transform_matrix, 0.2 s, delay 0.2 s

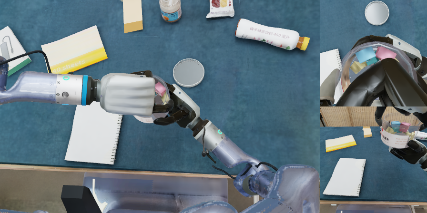R 303 -74 222, -26 51 82, 90 44 1, 95, tips -18 77 133, -25 156 140, -29 81 83, -46 75 77, -61 73 66. L 313 -74 249, 33 -9 -94, -29 -96 -1, 96, tips 19 71 136, 32 153 143, 32 75 86, 43 76 68, 56 77 54. Camera 24 -208 847, 39 16 -91, 8 -99 -14
right matrix: 0.359 0.897 -0.258 0.303 -0.736 0.442 0.512 -0.074 0.574 0.006 0.819 0.222; gripper: 0.095; thumb: -0.018 0.077 0.133; index: -0.025 0.156 0.140; middle: -0.029 0.081 0.083; ring: -0.046 0.075 0.077; little: -0.061 0.073 0.066
left matrix: 0.899 -0.287 0.332 0.313 -0.271 -0.958 -0.093 -0.074 0.345 -0.006 -0.939 0.249; gripper: 0.096; thumb: 0.019 0.071 0.136; index: 0.032 0.153 0.143; middle: 0.032 0.075 0.086; ring: 0.043 0.076 0.068; little: 0.056 0.077 0.054

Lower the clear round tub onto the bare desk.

right matrix: 0.359 0.897 -0.258 0.303 -0.736 0.442 0.513 -0.074 0.574 0.005 0.819 0.222; gripper: 0.105; thumb: -0.018 0.074 0.134; index: -0.025 0.157 0.139
left matrix: 0.898 -0.287 0.333 0.314 -0.271 -0.958 -0.094 -0.074 0.346 -0.006 -0.938 0.250; gripper: 0.076; index: 0.032 0.154 0.142
